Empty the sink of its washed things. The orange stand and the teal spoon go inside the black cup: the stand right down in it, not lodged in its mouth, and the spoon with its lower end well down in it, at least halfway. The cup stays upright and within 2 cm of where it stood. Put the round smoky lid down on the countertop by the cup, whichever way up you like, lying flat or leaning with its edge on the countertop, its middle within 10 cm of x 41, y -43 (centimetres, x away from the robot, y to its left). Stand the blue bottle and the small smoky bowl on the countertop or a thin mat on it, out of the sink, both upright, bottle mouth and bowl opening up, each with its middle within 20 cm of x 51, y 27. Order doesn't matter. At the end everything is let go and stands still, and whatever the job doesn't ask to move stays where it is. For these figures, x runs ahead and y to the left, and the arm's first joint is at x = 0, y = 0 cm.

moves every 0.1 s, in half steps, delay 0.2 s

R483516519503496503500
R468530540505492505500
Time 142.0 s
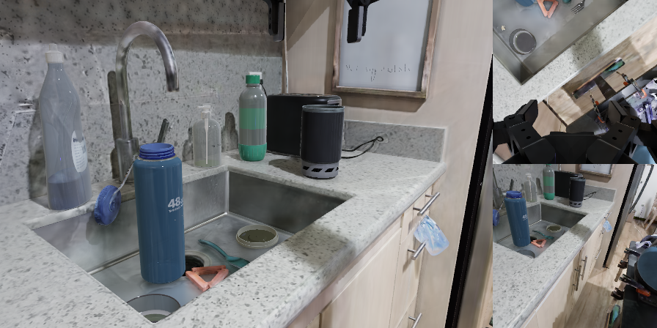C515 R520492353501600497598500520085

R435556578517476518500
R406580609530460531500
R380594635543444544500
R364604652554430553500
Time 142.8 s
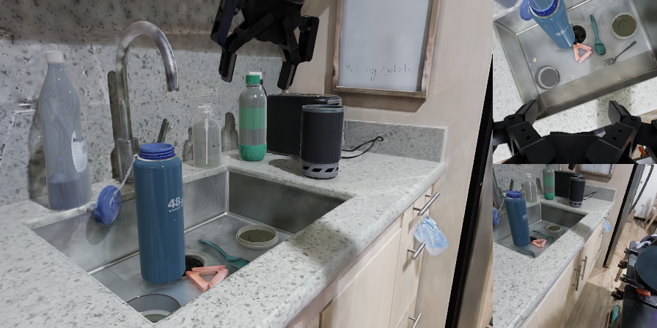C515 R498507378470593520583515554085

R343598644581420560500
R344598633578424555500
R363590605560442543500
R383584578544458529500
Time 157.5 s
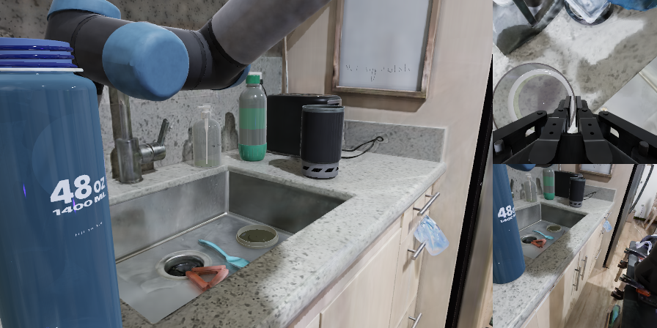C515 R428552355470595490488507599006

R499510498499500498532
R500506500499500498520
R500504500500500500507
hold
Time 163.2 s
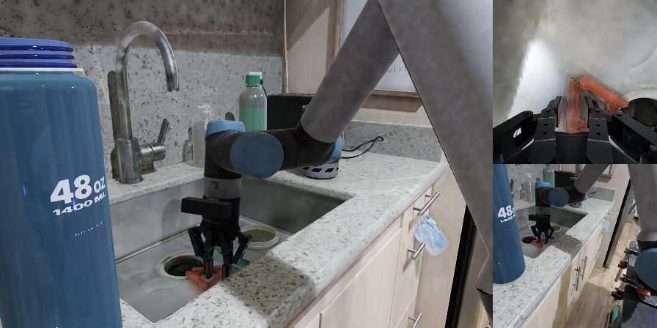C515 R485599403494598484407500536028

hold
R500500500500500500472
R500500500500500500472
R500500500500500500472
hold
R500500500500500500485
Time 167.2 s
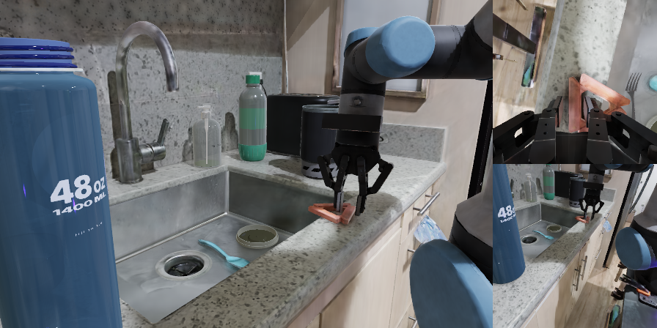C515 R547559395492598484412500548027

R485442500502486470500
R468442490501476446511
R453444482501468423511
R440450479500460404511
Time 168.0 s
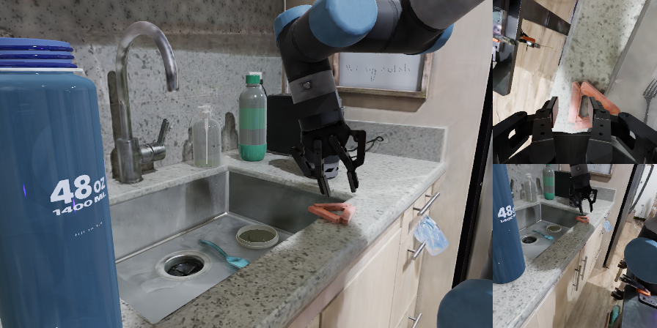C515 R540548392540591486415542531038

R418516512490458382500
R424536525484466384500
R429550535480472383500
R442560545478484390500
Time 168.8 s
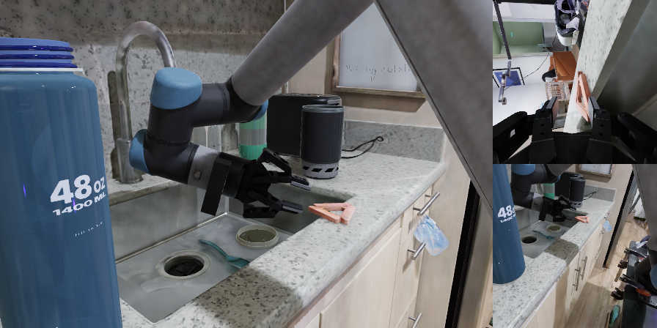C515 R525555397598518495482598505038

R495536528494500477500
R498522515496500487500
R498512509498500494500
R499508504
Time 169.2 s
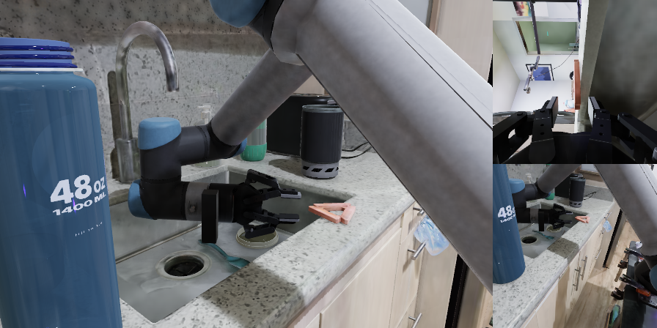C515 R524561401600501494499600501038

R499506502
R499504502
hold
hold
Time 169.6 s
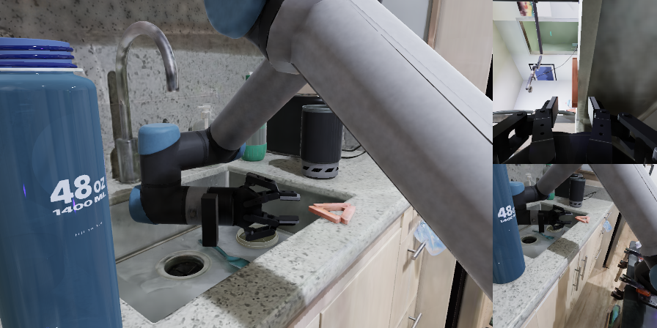C515 R523562402600500494500600500038

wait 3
R518498499
R536498496
R549498497
R555498495
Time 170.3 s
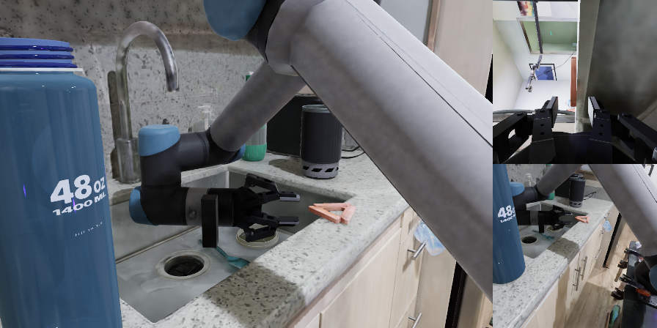C515 R524562402600500494500600500038

R551498496
R543496496
R531496498500500500462
R520496498500500500462
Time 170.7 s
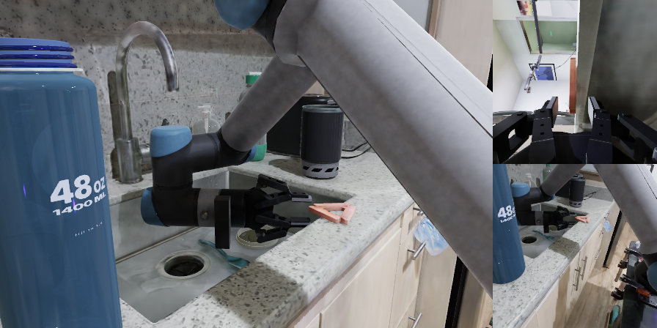C515 R530562401600500494500600500038

R512496499500500500462
R506496498
R504496499500500500476
R502496499500500500490
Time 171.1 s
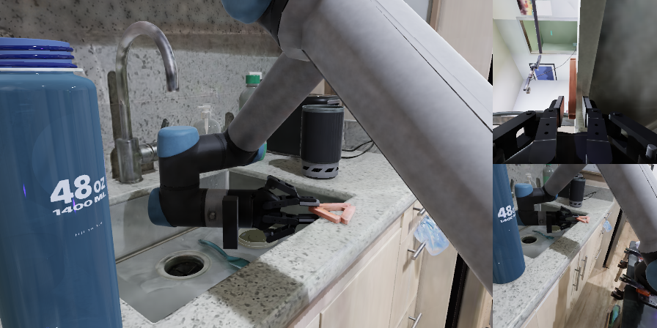C515 R533562401600500494500600500010

R502498499500500500490
R500498500500500500490
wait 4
R495482504
R490464509
R501446512502490514490
R512434513501482525490
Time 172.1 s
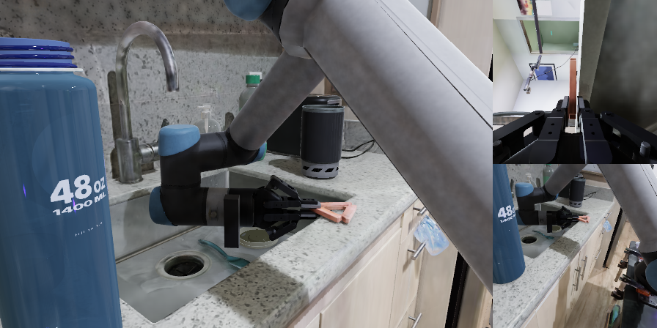C515 R533561401600500494500600500010

R532418518500470546490
R550404523501462562490
R558386536500462575490
R561370547500466581490
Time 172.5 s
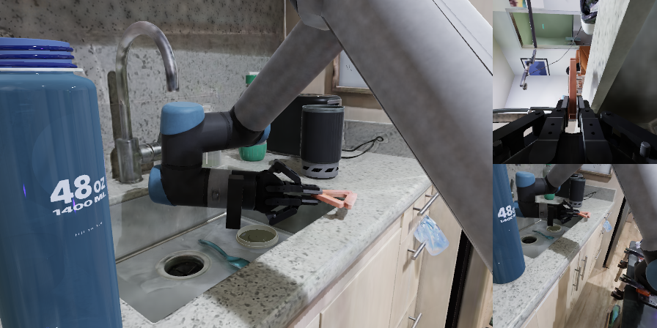C515 R535553403599513502487599499010

R555356562498474582490
R549348571496480582490
R542342582494484583490
R537338587492488583490
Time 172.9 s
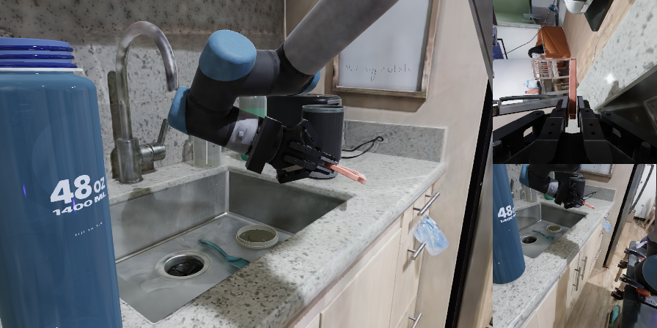C515 R542537409588545513455589495010

R529336598490490584490
R524332608490492584490
R517330622491492586490
R512330634491492588490
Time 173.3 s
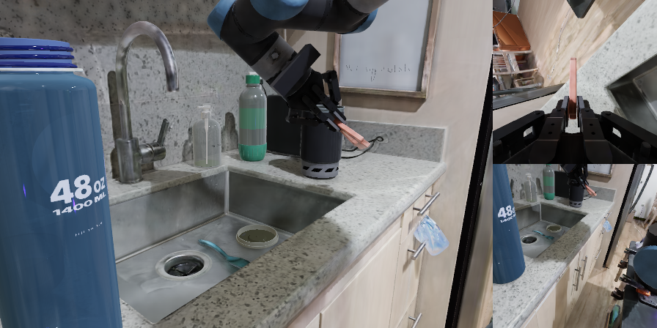C515 R546518420567573513428568489010

R504348655492490591490
R499368673493488595490
R492408687494488591490
R490444694497488584490
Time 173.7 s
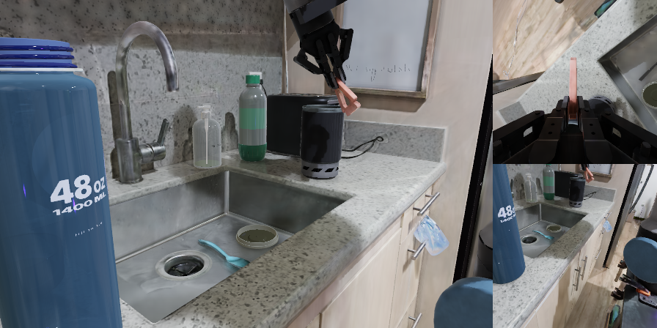C515 R547499436536593511408537484010

R492474672499490563490
R498494648500494544490
R499504602499496527490
R502506566500498515490
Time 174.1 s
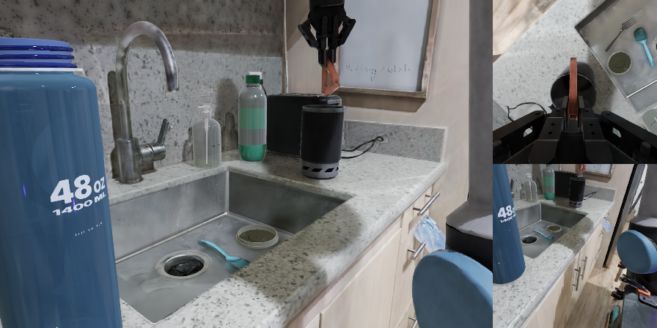C515 R546492458504599511402506480010

R500508537498498507490
R499506519
R499506511
R500506506
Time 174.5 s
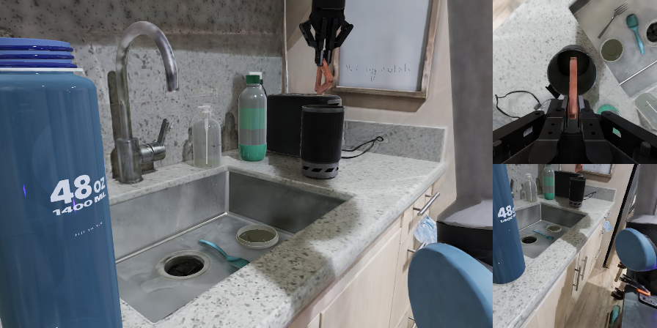C515 R546492465498599511402500479010

R499506504
R501504502
hold
hold
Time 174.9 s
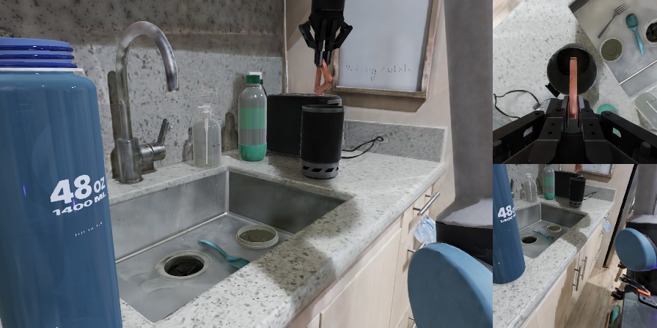C515 R546493466498600510402500479010

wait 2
R505518495
R509538489
R509570489
R508594492
R505612495
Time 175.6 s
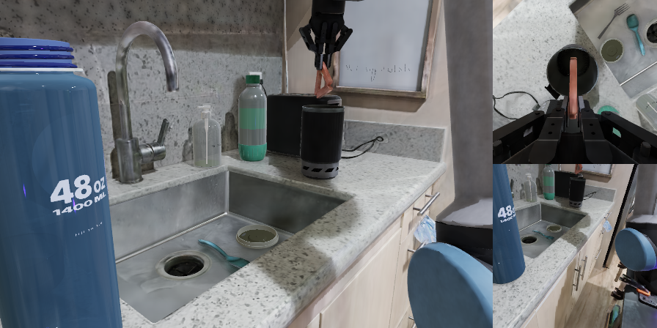C515 R547496466498600509402500479010

R503624497
R501624498
R499620498
R499604498
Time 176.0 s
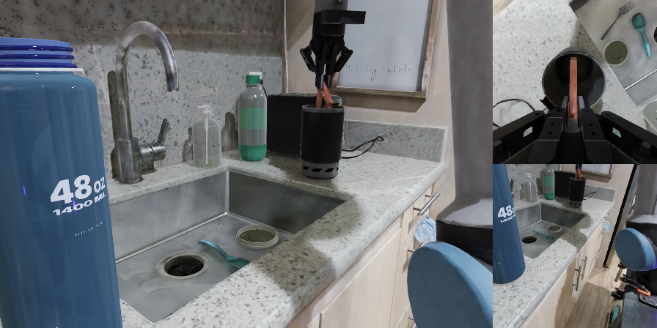C515 R548510465498600509402500479010

R499588498
R499576498
R499566498
R499548498
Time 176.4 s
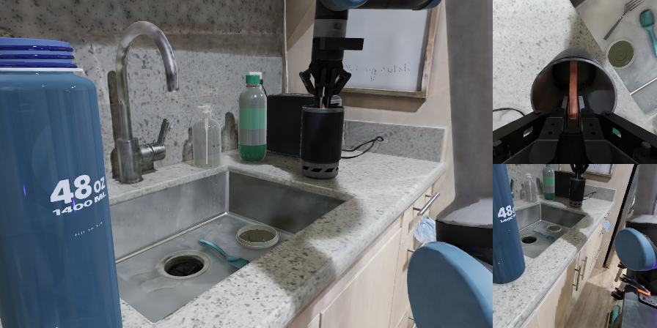C515 R548522465498600510402500479010

R499532498
R500520500500500500514
R500512500500500500507
R500508500500500500507
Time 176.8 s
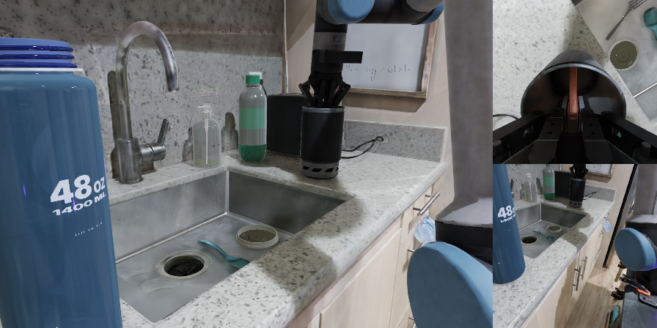C515 R548527465498600510402500479010

R500502500500500500507
hold
hold
hold
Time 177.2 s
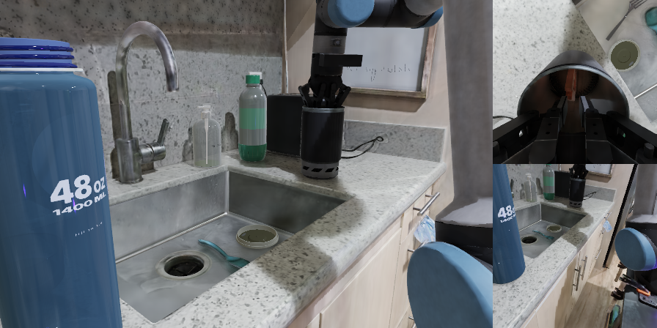C515 R548529465498600510402500479017

hold
R500476500
R500454500
R500424500
R500398500
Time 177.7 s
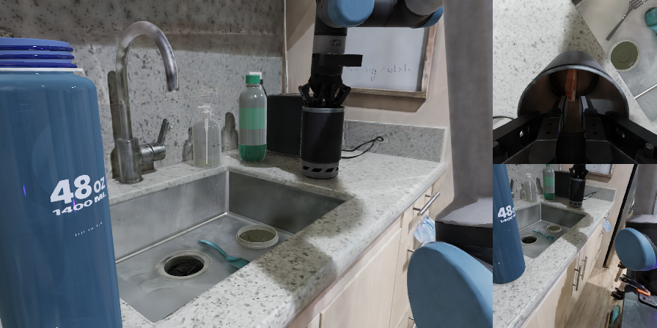C515 R548528465498600509402500479017

R493392498
R486394494
R444414478498494501500
R406430462496490501500
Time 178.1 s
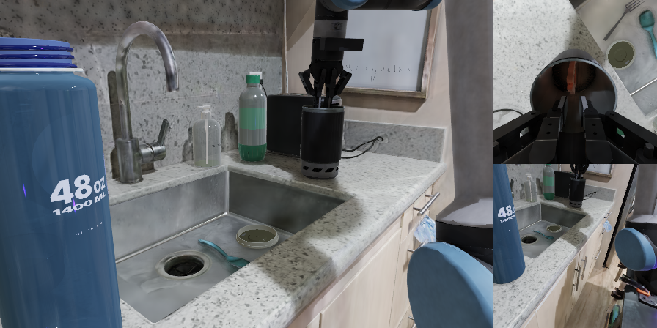C515 R547517465498600509402500479017

R364472445492482500513
R334508434490476501513
R324558429489472499513
R322600429489470497513
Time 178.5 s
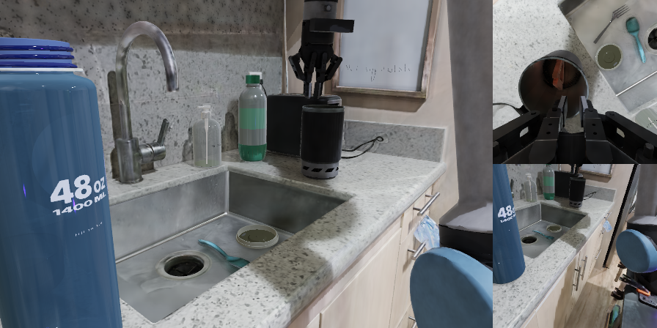C515 R536511460497600507404499474017

R334636434488470495500
R343662438488468495500
R358682444488468495500
R367694448490468494500
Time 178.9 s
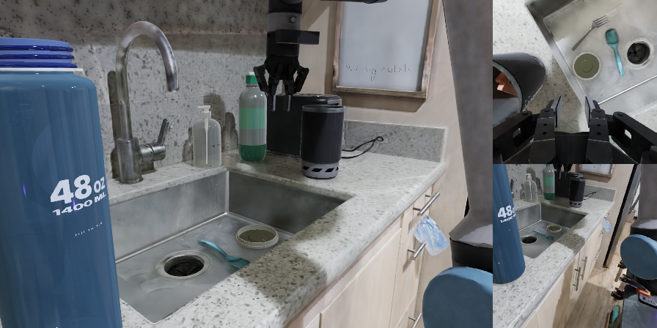C515 R515523452498600501408499462030

R376704452490468494500
R381708454490470494500
R384712456490470493500
R386712457488470493500
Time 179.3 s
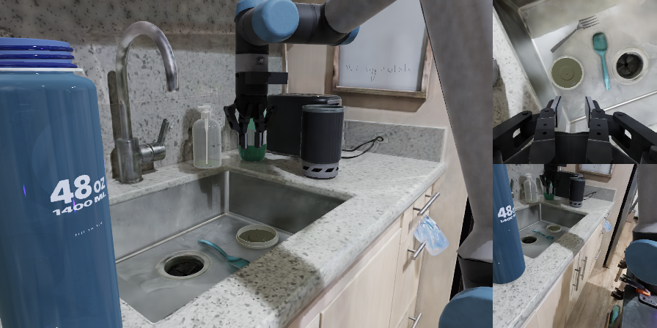C515 R499546447500600497413498450030

R389704460486470487500
R392696462484470486500
R410670469486474485500
R428644474488480487500
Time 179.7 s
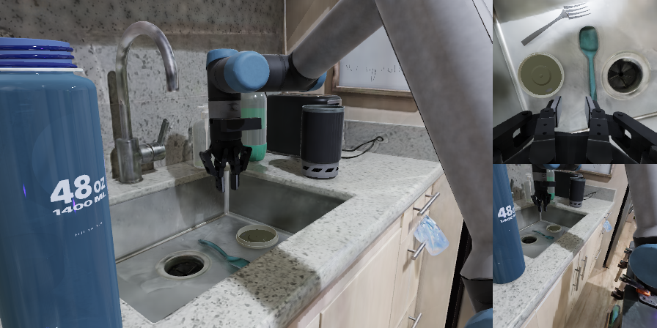C515 R486571442504600491420498440030

R455618481493486490500
R475600484496492493500
R489570491499494496500
R494544493
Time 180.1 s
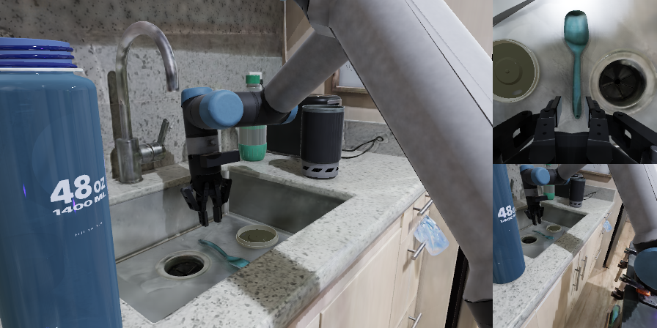C515 R478588439510599487425499434030

R497526497
R499514496
R499508498
R499504498
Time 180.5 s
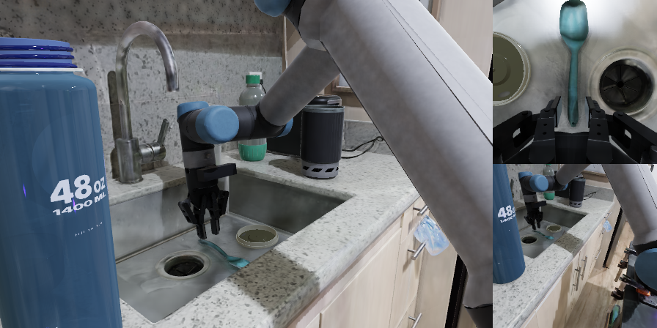C515 R478593439511599487426500433030

hold
hold
hold
hold
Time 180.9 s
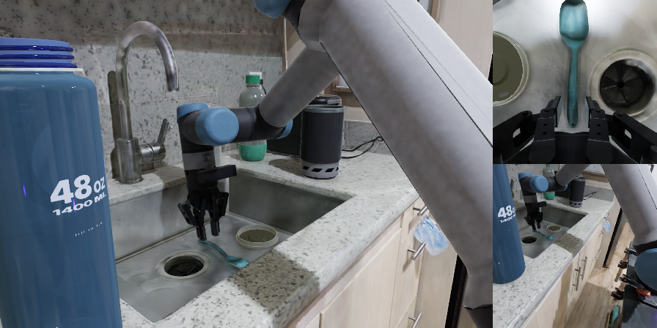C515 R477594438511599487426500433030

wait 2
R505516496
R509530493
R510536493
R509536493
R507526496
R506518498
R504510501
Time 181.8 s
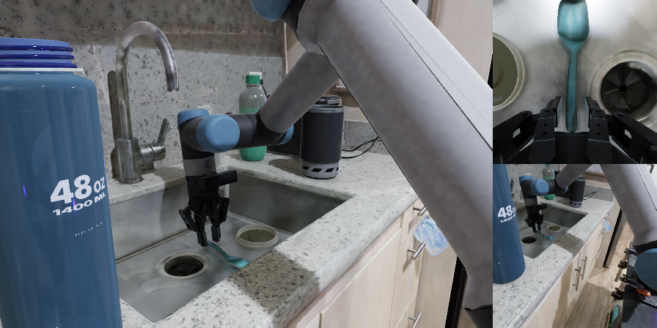C515 R478598437511599487426500433030

R502504501
hold
hold
hold
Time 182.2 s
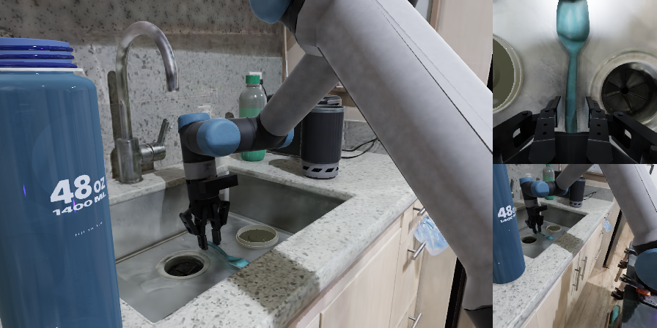C515 R478599437511599487426500433030

R502500501500502500470
R502502501500502500470
R500502500500502500470
hold
R500500500500500500484
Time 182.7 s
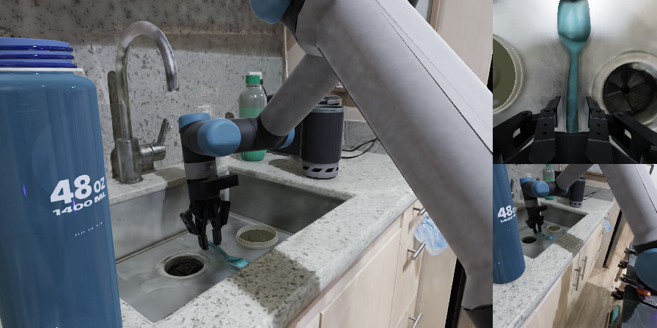C515 R479599437511599487426500433016

R500500500500500500487
R500500500500500500487
R500476500500500500487
R500452500
R519408509506516498490
R537366521512530499490
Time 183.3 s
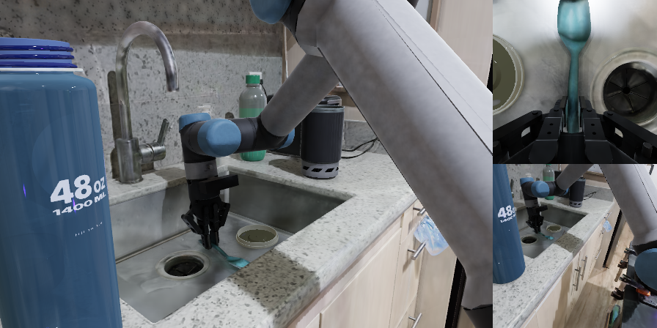C515 R479599437512598487425500433014

R563334539524552497490
R584314549533568493490
R598302554544580486490
R607294555548588480490
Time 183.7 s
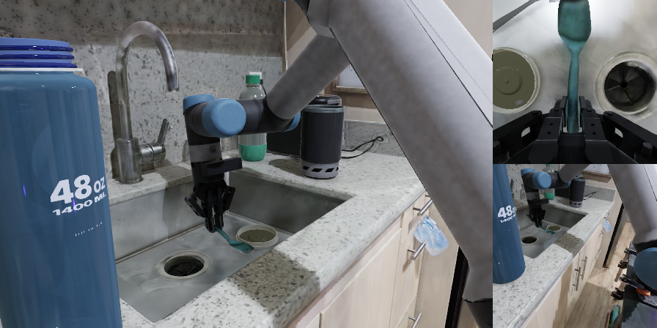C515 R484584440511599491417504445014

R607288555553592475490
R606284553556592470490
R605280549561594466490
R605276548564594461490
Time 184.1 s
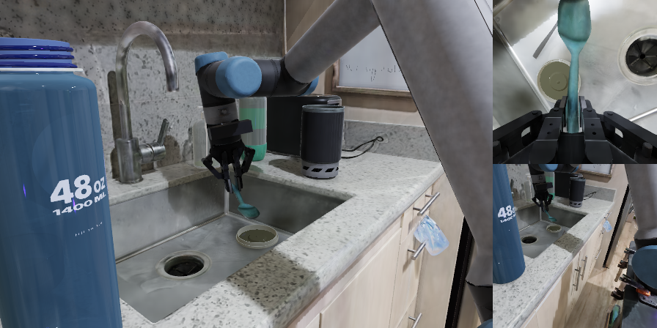C515 R496560447520598505404520481014

R602274544570594460490
R601272540573594457490
R598268537576590454490
R597266533578588451490
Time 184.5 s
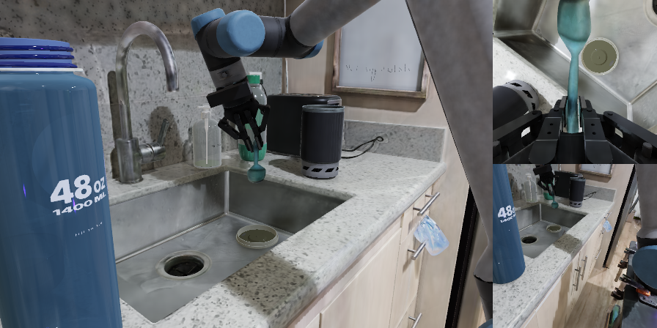C515 R509536452540590518410535526014

R595264529582586450490
R594264526585586447490
R598278523589584446490
R599290520592582443490
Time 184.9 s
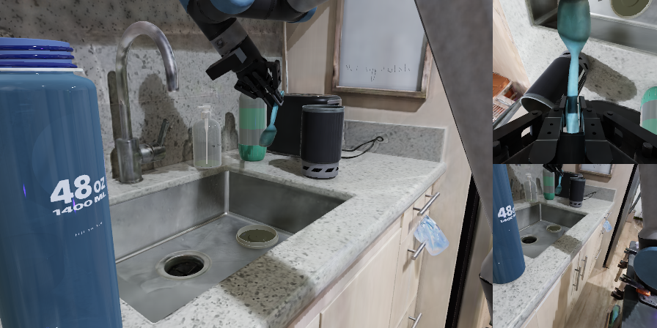C515 R521509457566571524436537568014

R599326520588572444490
R599356520582564444490
R596402523566550454490
R590438525552536463490
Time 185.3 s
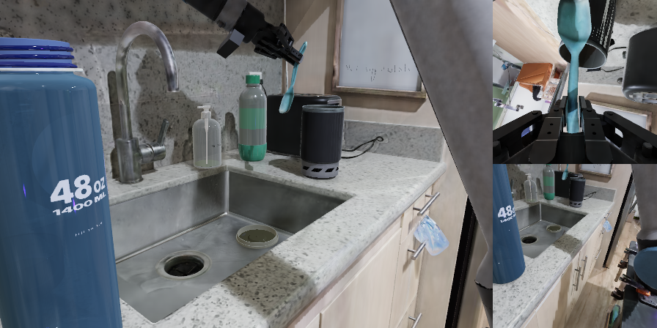C515 R532487459587546518470518594014

R568464520534524474490
R546482514520512484490
R525490508510506491490
R513494503505502496490
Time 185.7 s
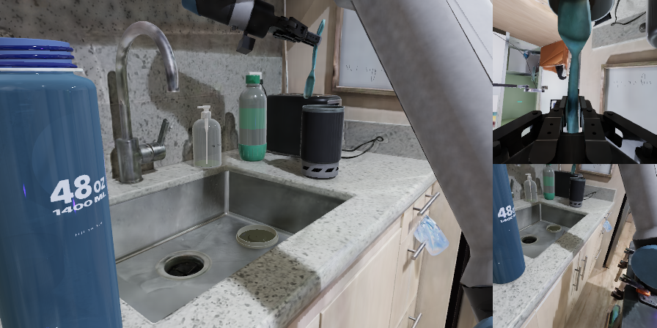C515 R542480462595529512486502599014

R506494500
R502494501
R502494499
R500496500
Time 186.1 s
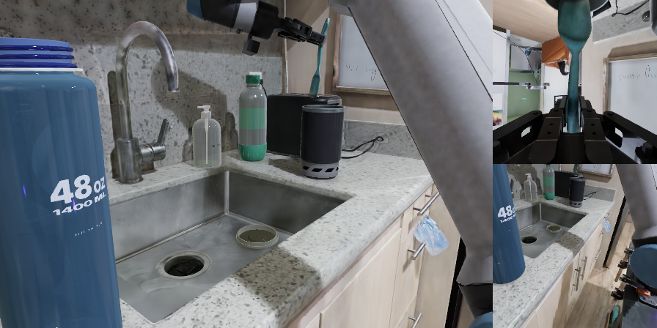C515 R544480462595528512487500599014

R499496498
R499496498
R499496498
hold
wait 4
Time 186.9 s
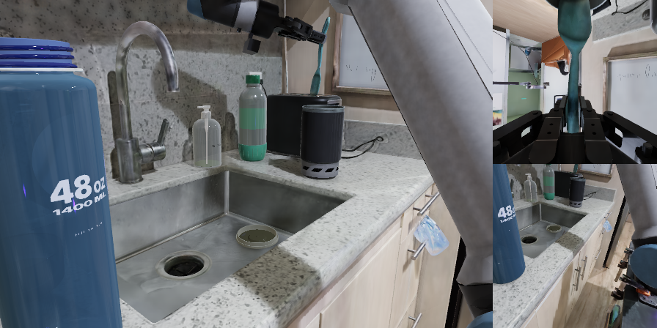C515 R544479462595528512487500599014

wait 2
R500524500
R500546500
R500578500
R500604500
R500624500
R499634498
R499626498
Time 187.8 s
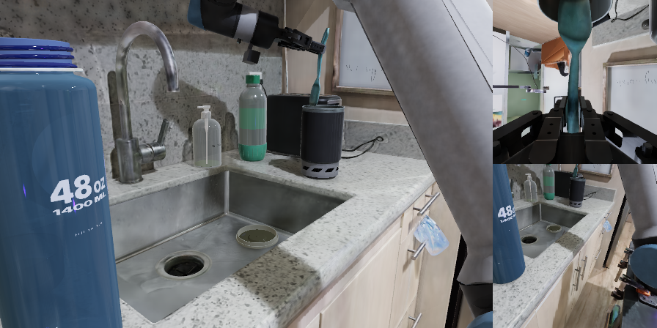C515 R544488462595528512487500599014

R501614498
R501596498
R499584498
R500574500
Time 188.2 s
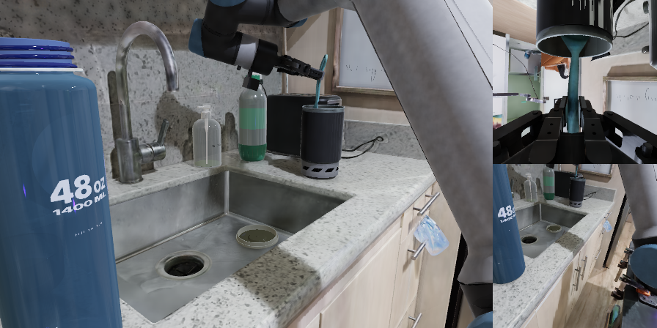C515 R544503462595528512487500599014

R500570500
R500554500
R500540500
R500528500498500499517
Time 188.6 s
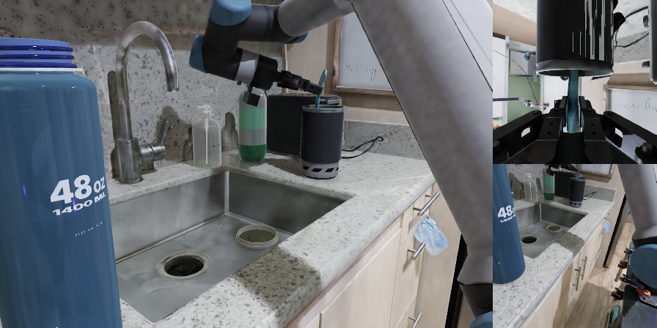C515 R544510462595528512487499599014

R500520500498500499517
R500514500498500499517
R500508500498500499517
R500504500500500500509
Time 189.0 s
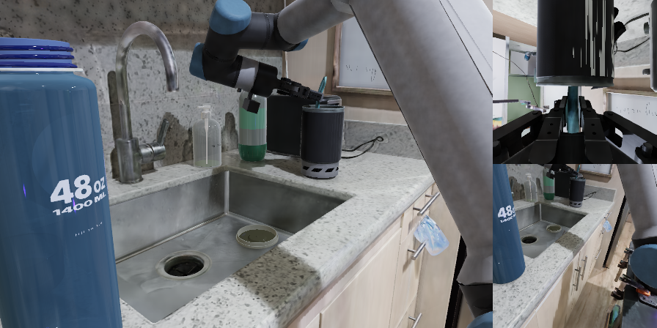C515 R544513462595528512487500599021

hold
hold
R500496500
R500494500
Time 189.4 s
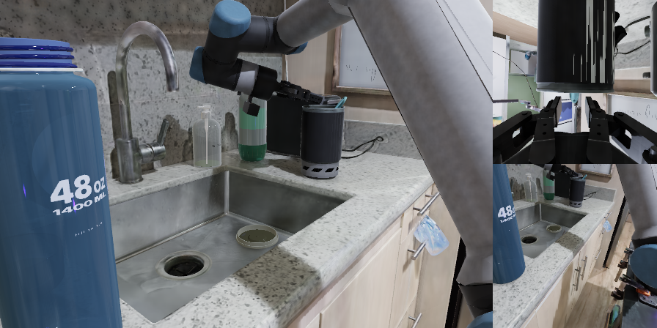C515 R544514462595527512487500599030

R500494500
R500494500
R500494500
R500494500
R500496500
R500496500
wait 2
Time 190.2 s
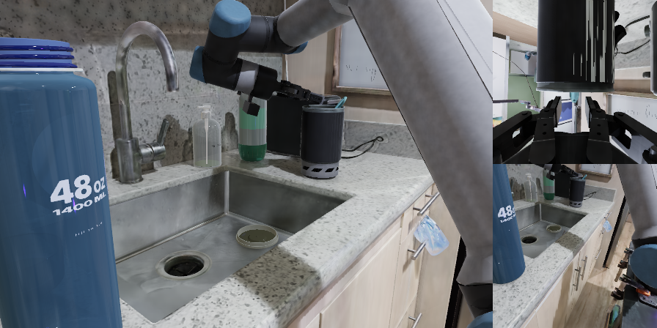C515 R544514462595528512487500599030

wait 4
R481490499
R463480496
R448478494499500502500
R437480491497502505500
R433518483492502525490
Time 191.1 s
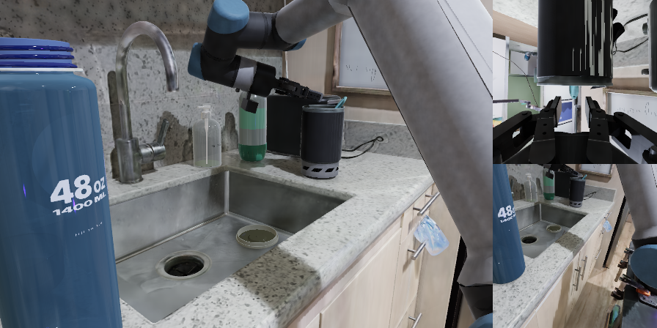C515 R541511462595528512487499599030

R433554475489502543490
R427608460486500568490
R423648449484496590490
R420676435485492602500
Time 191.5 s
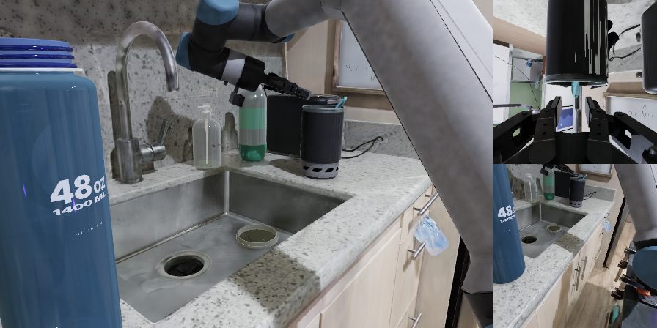C515 R534514459592539510489501599021

R417694428487488610500
R421702425489486609500
R425706423493486608500
R431708426491486602500
